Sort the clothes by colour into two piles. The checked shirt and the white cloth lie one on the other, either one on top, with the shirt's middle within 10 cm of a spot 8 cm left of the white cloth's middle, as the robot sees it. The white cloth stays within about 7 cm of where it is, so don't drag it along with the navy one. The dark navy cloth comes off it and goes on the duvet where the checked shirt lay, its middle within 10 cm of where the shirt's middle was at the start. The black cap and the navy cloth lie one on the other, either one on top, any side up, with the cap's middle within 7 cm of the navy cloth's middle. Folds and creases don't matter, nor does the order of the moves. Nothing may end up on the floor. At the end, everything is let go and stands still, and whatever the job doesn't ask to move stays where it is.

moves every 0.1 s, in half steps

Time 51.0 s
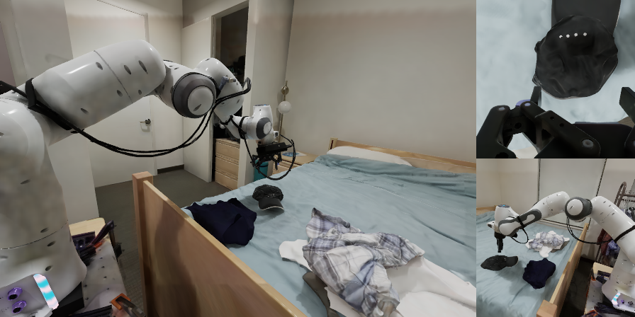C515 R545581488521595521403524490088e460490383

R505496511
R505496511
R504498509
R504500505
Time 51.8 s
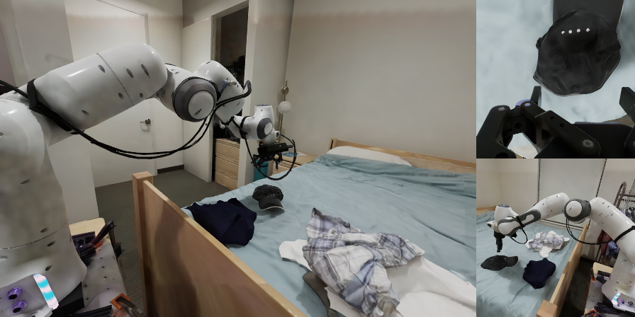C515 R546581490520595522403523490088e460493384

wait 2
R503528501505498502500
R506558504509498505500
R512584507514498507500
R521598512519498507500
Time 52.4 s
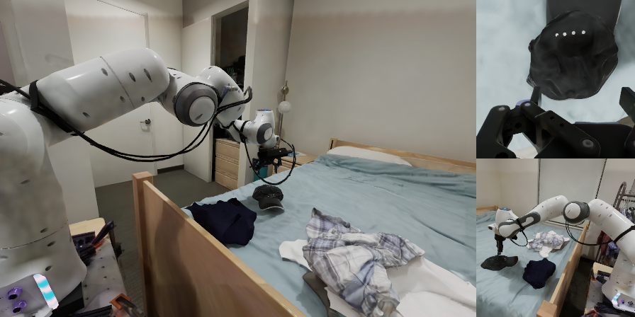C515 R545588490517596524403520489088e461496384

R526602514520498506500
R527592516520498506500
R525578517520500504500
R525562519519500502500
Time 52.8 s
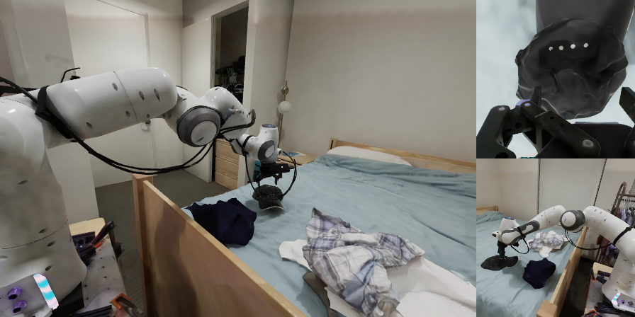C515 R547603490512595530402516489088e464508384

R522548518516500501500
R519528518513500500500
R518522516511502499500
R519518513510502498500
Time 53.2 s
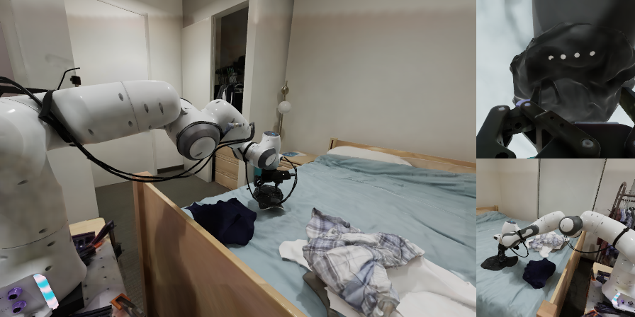C515 R548609491510593534402515490088e464516384

R516518510507502497500
R513516509505500497500
R510516511505500497500
R509516514
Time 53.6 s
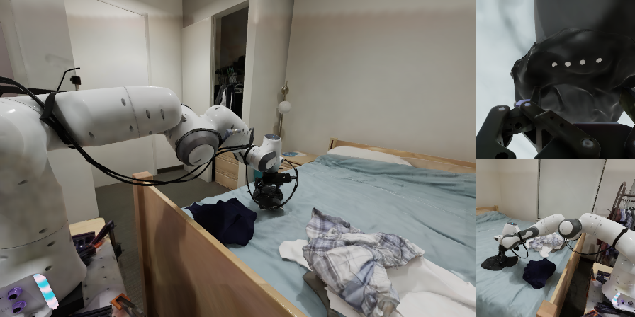C515 R549612491510593535402515490088e464520385

R508518512
R507516510
R506512508
R505506506
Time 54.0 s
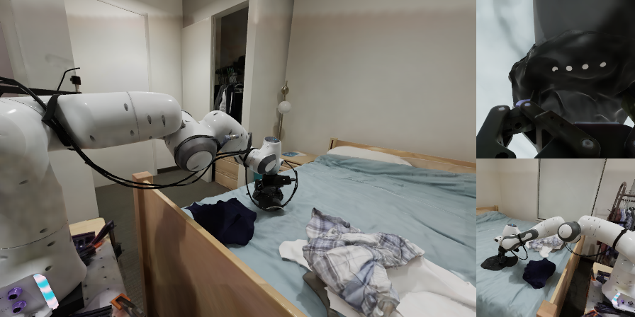C515 R550614492511593536402515490088e463524386

R504500505502502499460
R504498505502502499460
R504498503502500499460
R502498504502500499460
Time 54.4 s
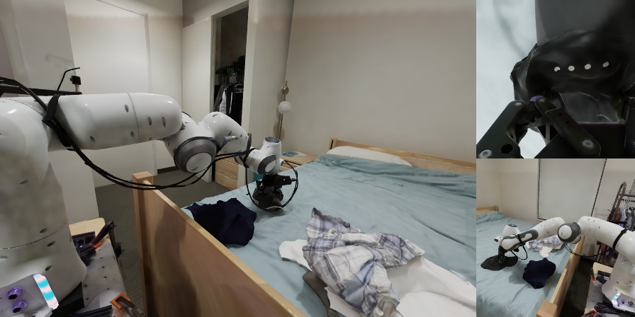C515 R550614492511592537402516490062e463525386

R501500502502500499460
R501500502500500500460
R501500502500500500460
R501500502500500500461
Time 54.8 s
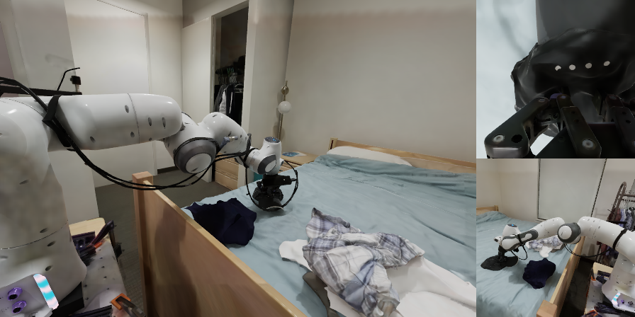C515 R550614493511592537402516491031e462525386

R500500500500500500470
R500500500500500500479
R497502499500500500485
R497502499500500500487
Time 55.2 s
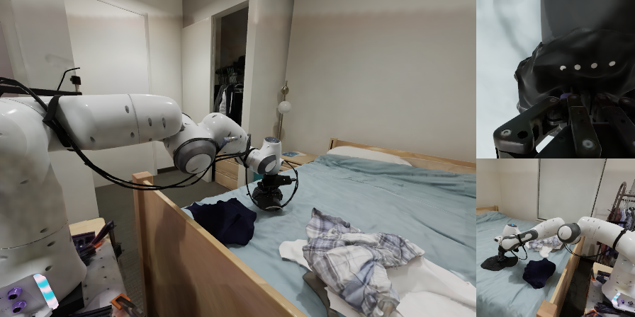C515 R550614493512592537402516491011e462525386

R497502499500500500489
R497502499500500500489
R497502499500500500490
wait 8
R499484498
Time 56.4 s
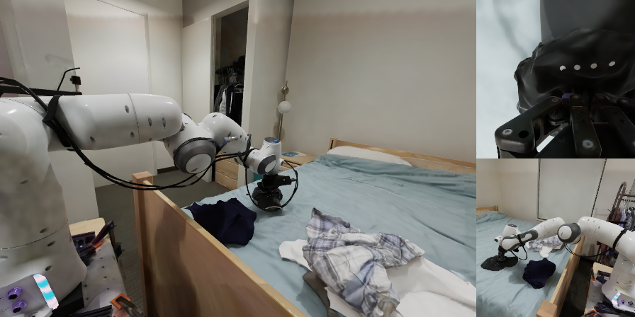C515 R550614493512592537402516491009e462524386

R499468498
R498444496
R500422496
R503388492
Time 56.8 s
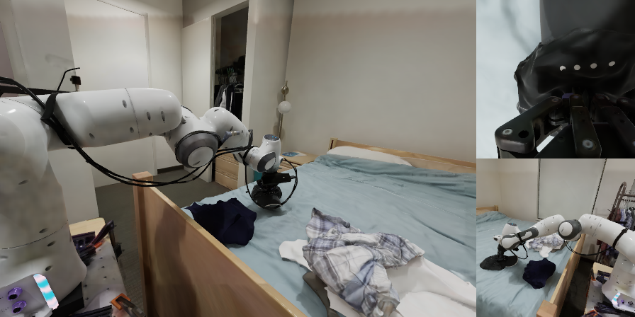C515 R549609494512592538402517489009e464519385

R504362489
R497344479
R488338470497504504492
R466354441495504504492
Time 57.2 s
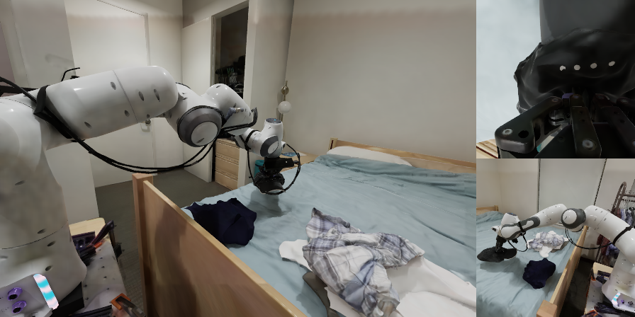C515 R550589494513591540402519490009e465503381

R445370415494504505492
R432408397494504505492
R427440391495504504492
R424464390495504503492
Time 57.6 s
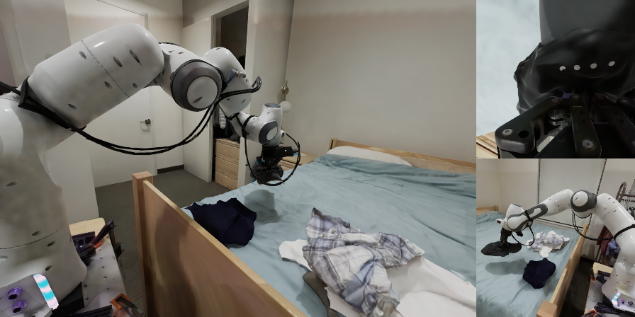C515 R543577483511592538402517489009e464482371

R427476395496504502492
R427476401
R432472406
R434468411
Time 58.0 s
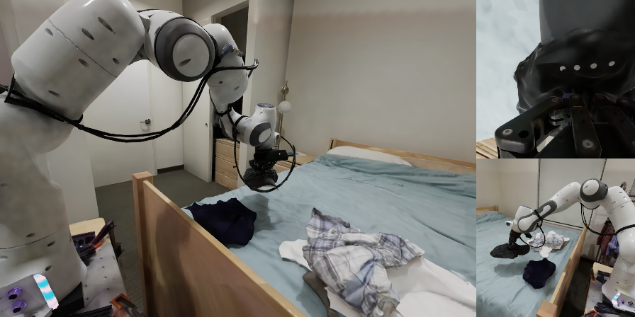C515 R534578470510592537402515489008e462471362

R438464414
R441462417
R444462418
R446462422
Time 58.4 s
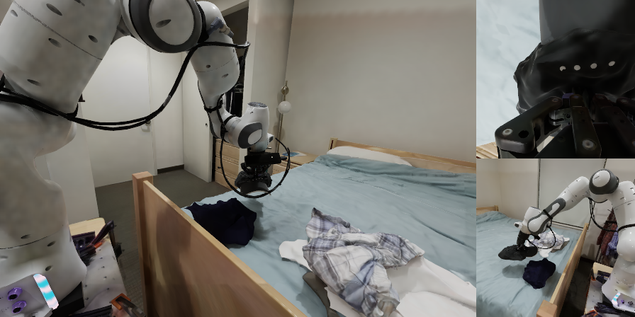C515 R523579455509593537401514491008e456460353

R448462423
R449462424501498493492
R452460425501498493492
R453460427501498493492
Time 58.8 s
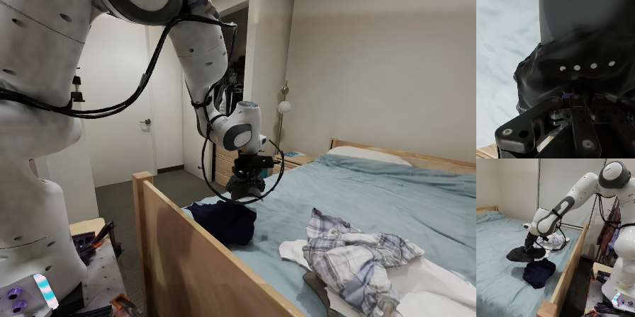C515 R514579442509593537401513491008e449452346

R456460430501498493492
R459462431500498491492
R462462432500498491492
R468482440500498491492
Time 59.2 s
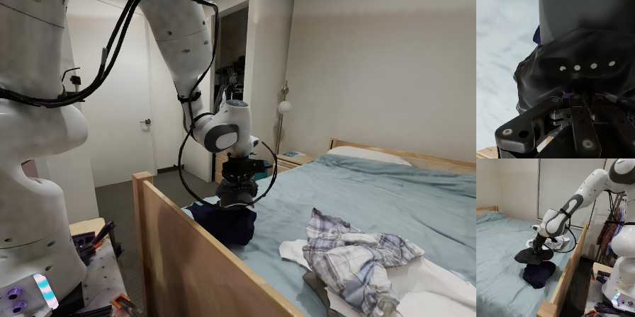C515 R504579429508593537401512492008e443447340

R475498447500498491492
R484508461500498491492
R499498487502496490492
R512498507504496489492
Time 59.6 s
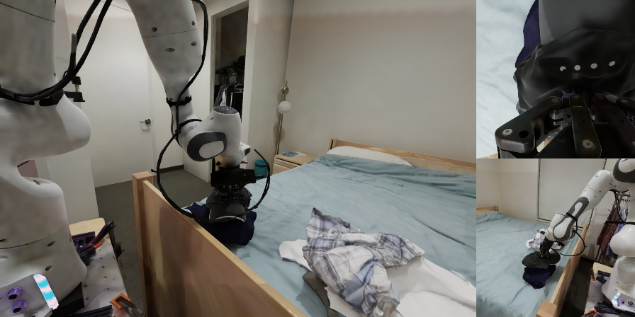C515 R497585419509593535401512492008e440445337

R524498522505496491492
R531502528505496491492
R531504534505496491492
R532498540506496493492
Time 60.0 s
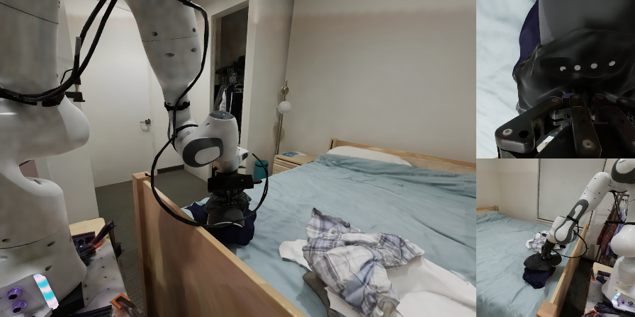C515 R496589416510593535401513493008e442446338

R533496542506494493492
R534496544506494493492
R536496543506494493492
R536498543506496493492
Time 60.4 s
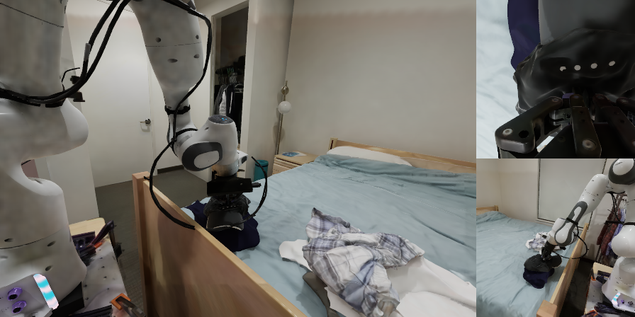C515 R496592416510593535401513493008e444447339

R536498545506496493492
R536494545506496493492
R536488545506494493537
R536486545506496495537
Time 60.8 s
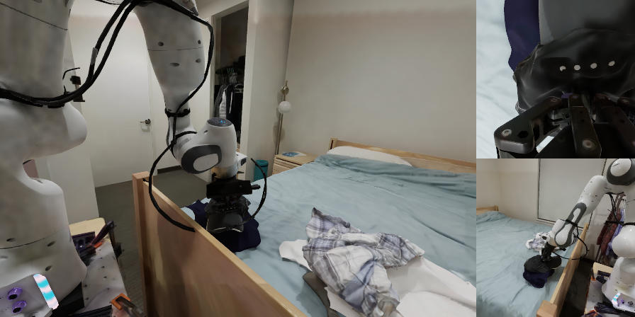C515 R496593416510593535401514492015e445448341

R536484545506496495535
R538484544505496496526
R538484544505496496518
R535484541505496496509
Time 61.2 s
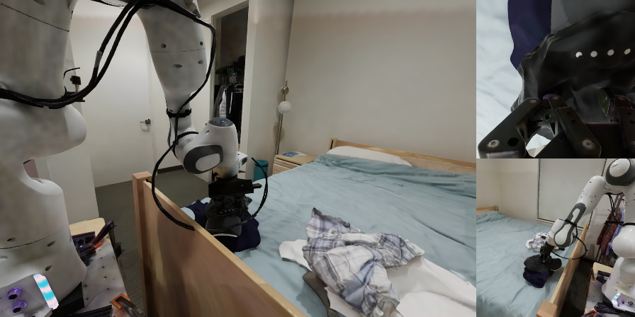C515 R498592419511593536402515491045e446449341

R528486531
R517492517
R509496505
hold
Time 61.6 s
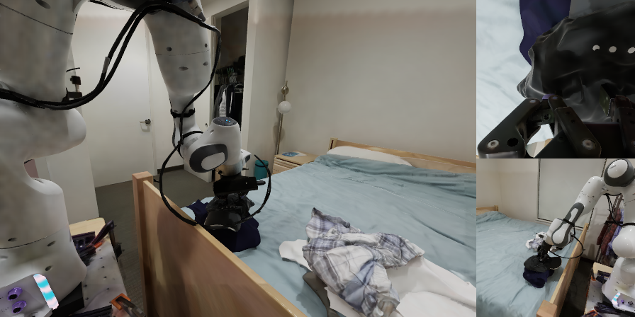C515 R501591422512592538402517490045e447450341

R498500496
R497498495
R498498496
R498498496
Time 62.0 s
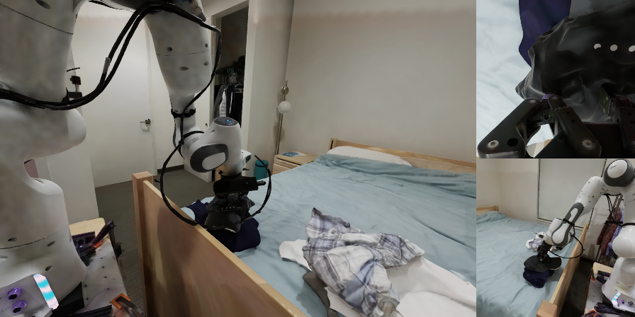C515 R501591422511592537402516490045e447450341

R498498496
R498498496
R498496496
R498496496
R498496496
R498496496
R498496496
R498498496
R498498496
hold
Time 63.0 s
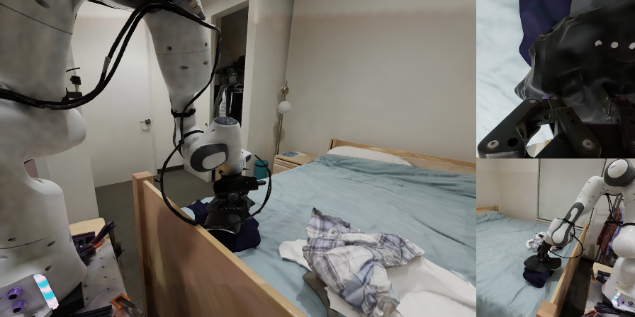C515 R501591422511592537402516491045e447450341

hold
hold
hold
R497464499
R500428500
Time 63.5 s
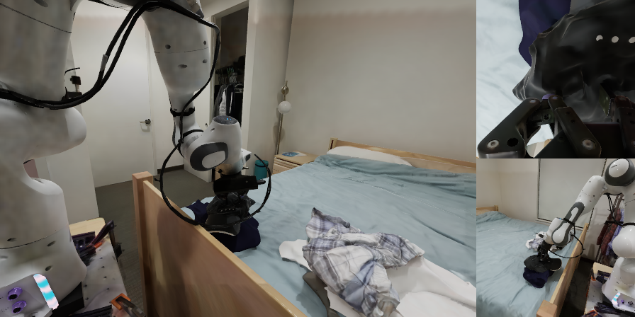C515 R500589422511592537402516490045e445449340

R501388497500502500540
R503406492499502498540
R503404488496502497540
R498428490496500497531
